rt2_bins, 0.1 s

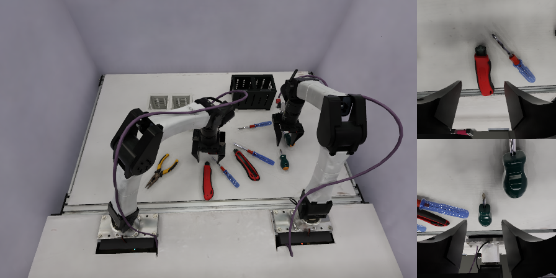R 297 -295 69, -15 0 -99, -4 -100 0, 55. L 223 21 79, 2 -2 -100, -9 -100 2, 67. Camera -172 47 858, 53 -3 -85, -3 -100 2

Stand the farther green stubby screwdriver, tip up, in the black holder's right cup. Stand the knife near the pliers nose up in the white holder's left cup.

0 128 128 128 128 129 128 98 128 128 128 128 128 128 63
